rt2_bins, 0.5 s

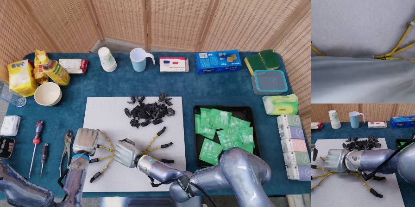R 317 84 27, 1 1 -100, 18 98 1, 11, tips -21 94 111, -38 110 135, -48 81 99, -53 75 77, -67 75 62. L 348 233 43, -1 0 -100, 100 -8 -1, 36, tips 0 87 124, 16 119 147, 21 86 90, 34 80 75, 51 84 68. Camera 222 -29 840, 37 1 -93, 1 -100 0

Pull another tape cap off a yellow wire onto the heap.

0 129 129 129 129 127 128 232 128 128 128 128 128 128 128 128 128 128 128 128 128 128 128 128 128 110 128 128 127 184 128 129 127 128 127 128 128 128 128 128 128 128 128 128 128
